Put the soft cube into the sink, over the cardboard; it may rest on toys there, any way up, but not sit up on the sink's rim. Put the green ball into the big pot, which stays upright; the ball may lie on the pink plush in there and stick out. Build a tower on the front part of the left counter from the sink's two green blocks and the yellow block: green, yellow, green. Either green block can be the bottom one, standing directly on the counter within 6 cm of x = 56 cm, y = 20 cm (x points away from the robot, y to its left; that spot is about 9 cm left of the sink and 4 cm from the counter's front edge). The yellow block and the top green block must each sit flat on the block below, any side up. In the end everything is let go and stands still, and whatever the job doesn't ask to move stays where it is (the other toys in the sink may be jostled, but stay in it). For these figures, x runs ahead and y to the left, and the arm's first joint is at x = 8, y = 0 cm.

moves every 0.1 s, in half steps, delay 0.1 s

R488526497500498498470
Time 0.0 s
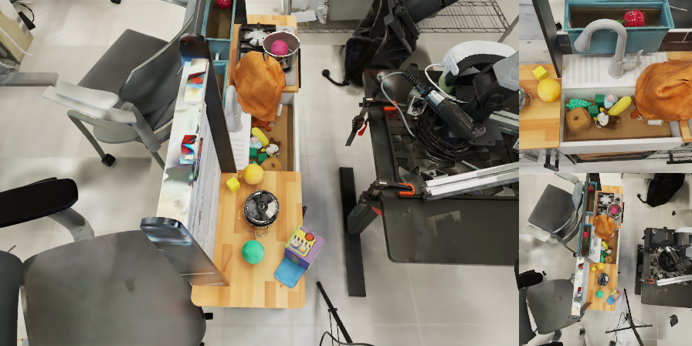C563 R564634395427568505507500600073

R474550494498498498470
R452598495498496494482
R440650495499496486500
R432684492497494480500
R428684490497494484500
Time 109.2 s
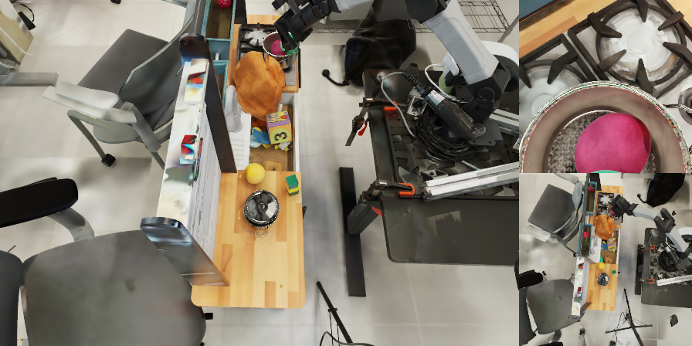C563 R527708477451578538560499580053

R468492496505496510500
R470494494506496508500
R472494494506496508500
R474494494506494508500
R476496495504496506500
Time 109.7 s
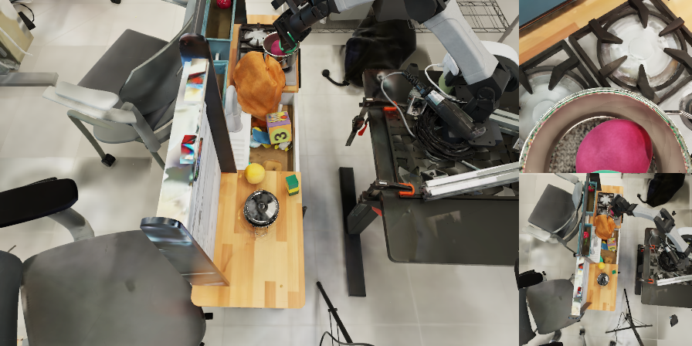C563 R525707478449577539560500580053

R484500495
R494504498
hold
hold
hold
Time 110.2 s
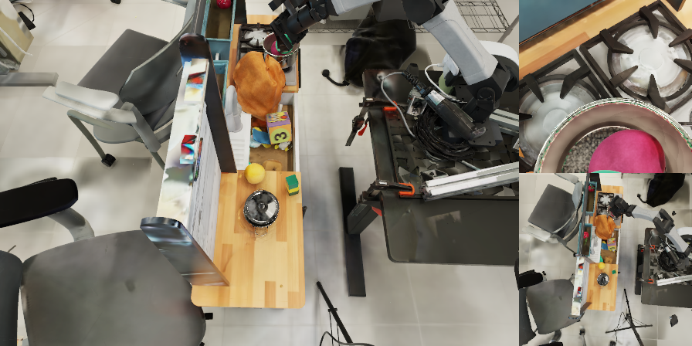C563 R523707477447575539559500581053

hold
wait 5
R502500498500500500522
R502500498500500500522
R502500498500500500514
hold
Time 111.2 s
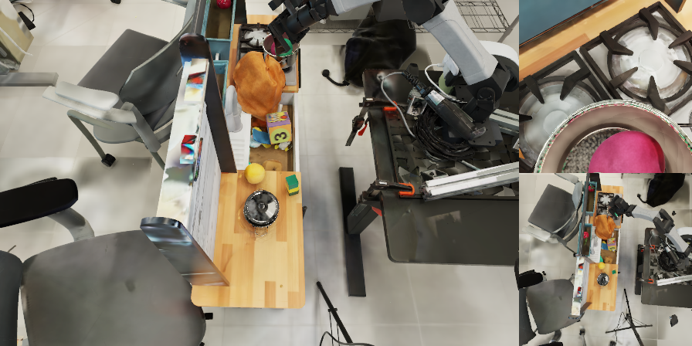C563 R522707477447575539559500581075

hold
hold
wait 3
R490430507507500510500
R475358517515500521500
R479338515517500523500
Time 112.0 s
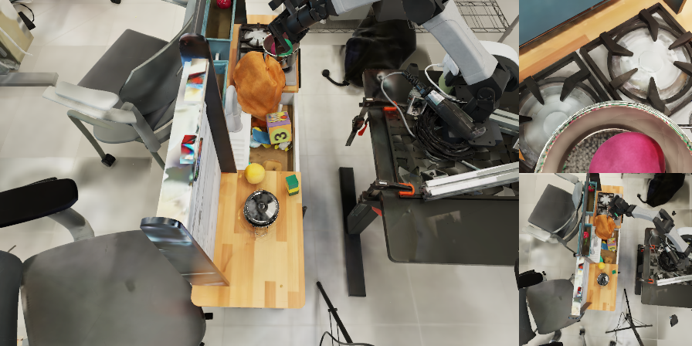C563 R522706477447575540559500581075

R479326515519500525500
R515358491511500515500
R550406465502500502500
R581460443493500488500
R590484437487500481500
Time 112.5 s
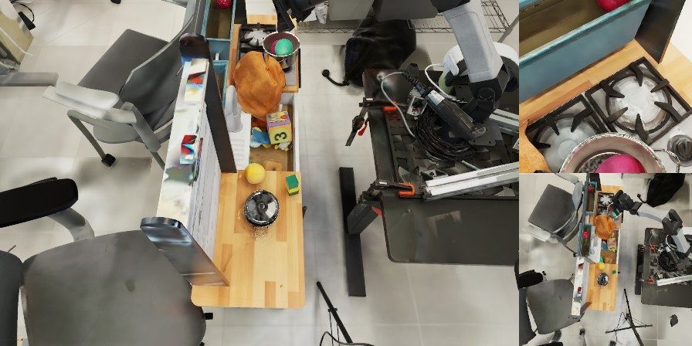C563 R524684476440567544559500581075

R577492446487500483500
R563494456489500485500
R542488470493500490500
R525484481496500494500
R517478489
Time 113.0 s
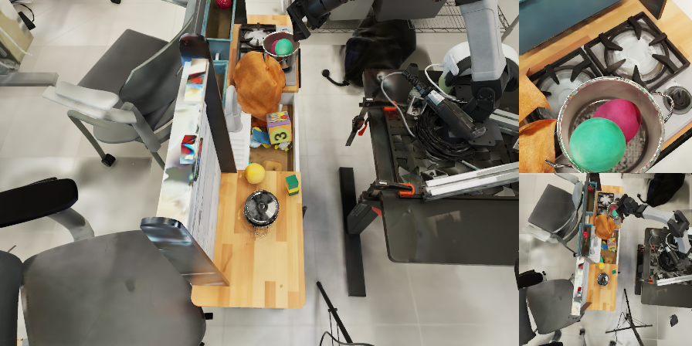C563 R535686468446574540559500581075

R515476491
R515476491
R513474491
R510476493
R506486494
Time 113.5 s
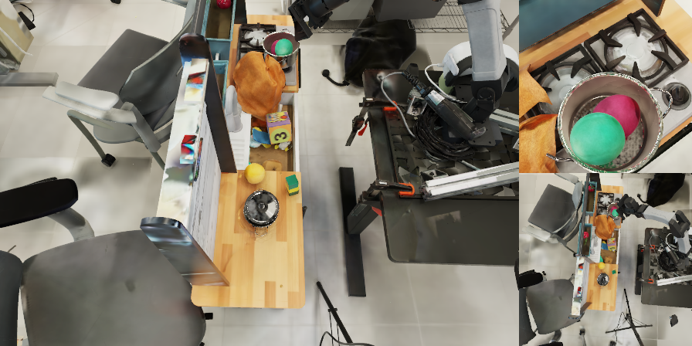C563 R536683468446574540559500581075

R506500496
R504508496
R504510498
R502508500
R500506500
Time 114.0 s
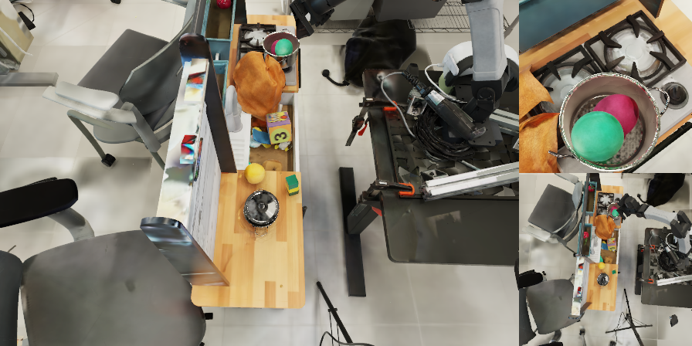C563 R537682467447575540559500581075

R500506500
R500506500
R498504502
R498504502
R498504502
R498504502
R498504502
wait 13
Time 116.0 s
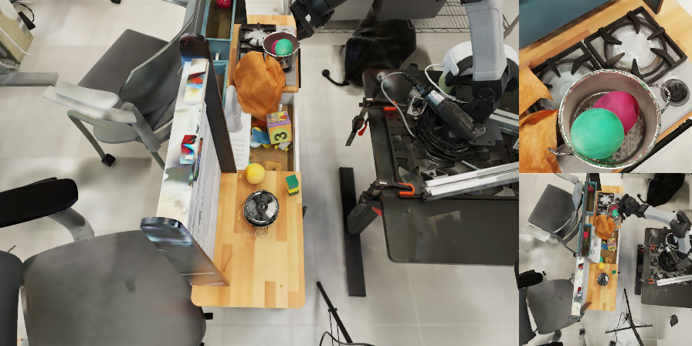C563 R537683467447575539559500581075

done
